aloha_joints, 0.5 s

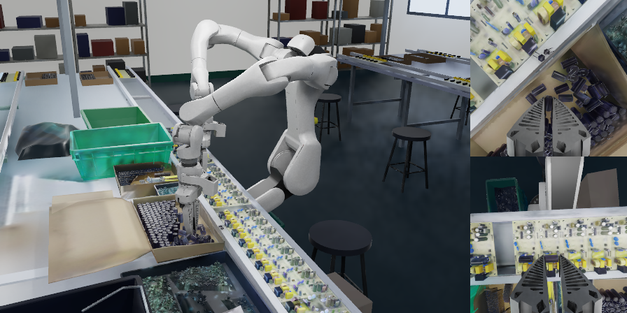R joints 32 -28 -133 -115 1 10 52, 402 -56 76, 4 2 -100, 3 100 2, 34. L joints -22 35 139 -70 99 -53 32, 551 329 29, 0 0 -100, 68 74 0, 17. Camera 906 1753 826, -32 -88 -34, -94 34 0
[-0.380, 0.615, 2.423, -1.228, 1.723, -0.930, 0.558, 0.14, 0.557, -0.493, -2.323, -2.005, 0.020, 0.179, 0.907, 0.28]

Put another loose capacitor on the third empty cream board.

[-0.384, 0.615, 2.423, -1.229, 1.722, -0.932, 0.558, 0.10, 0.546, -0.491, -2.329, -2.003, 0.009, 0.179, 0.898, 0.25]
